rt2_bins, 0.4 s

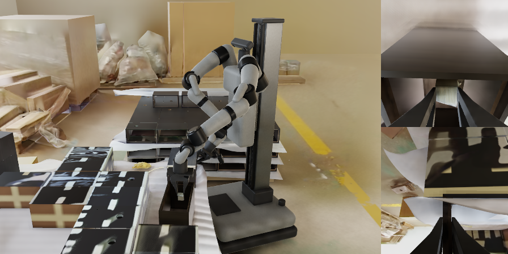R 258 50 39, 56 -23 -80, 38 93 0, 9. L 469 433 112, 1 3 -100, -92 39 0, 23. Camera 852 1648 851, -31 -89 -34, -94 33 0

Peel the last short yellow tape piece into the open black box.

0 128 128 128 128 128 128 255 128 128 116 128 128 128 200
